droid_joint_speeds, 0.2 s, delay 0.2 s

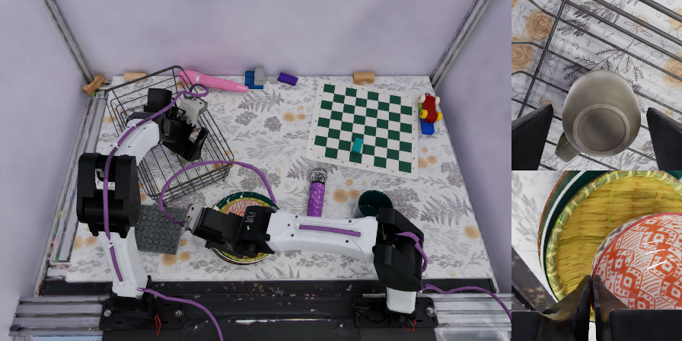R joints 74 109 87 -46 16 1, 152 81 100, 37 28 -89, 89 -37 25, 4. L joints -5 113 81 -29 19 28, 452 230 59, 45 -36 -82, -61 -79 1, 85. Camera -161 46 979, 50 -1 -87, -1 -100 1

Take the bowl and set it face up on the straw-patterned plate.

[0.00, 0.00, 0.00, 0.00, 0.00, 0.00, 1.00, 0.00, 0.00, -0.01, 0.02, 0.00, -0.01, 0.06]
